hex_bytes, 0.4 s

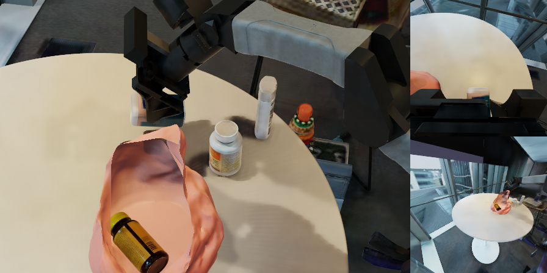R -90 731 729, -70 71 1, -7 -8 99, 53. Camera 818, 0 74 67, 100 0 0

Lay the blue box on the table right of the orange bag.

6EC7F78FF8367CB80CD30
